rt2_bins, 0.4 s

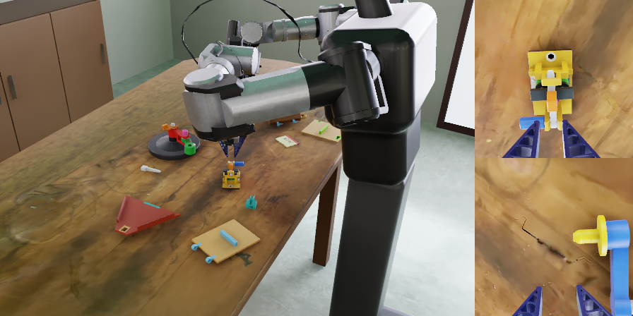R 428 -136 62, -3 41 -91, 58 -74 -35, 28. L 327 104 97, 1 -1 -100, 90 44 0, 19. Camera -241 1130 788, 40 -76 -51, -88 -47 0

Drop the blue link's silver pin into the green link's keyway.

0 137 111 128 121 118 130 186 128 128 128 128 128 128 207
